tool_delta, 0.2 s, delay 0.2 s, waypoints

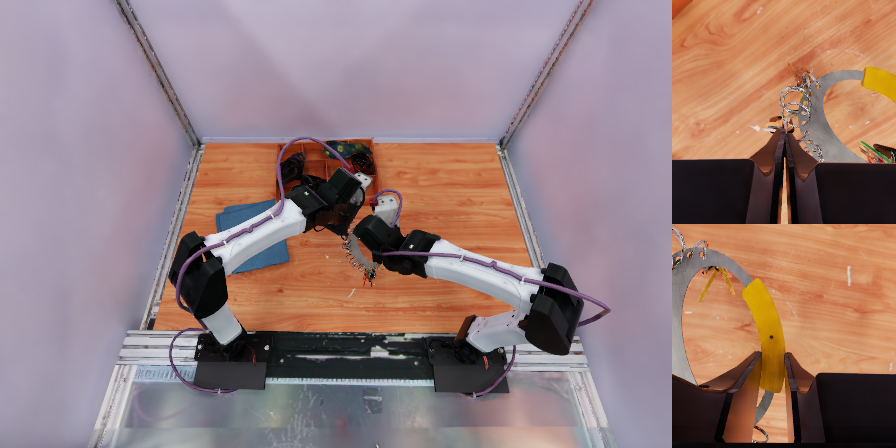R 110 801 403, -5 71 70, 99 -7 15, 18. L 14 783 454, 36 82 45, 82 -4 -58, 2. Camera 944, -1 86 51, 100 1 0

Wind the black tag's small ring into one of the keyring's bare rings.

R500502500500499500482 L492497500504496498498
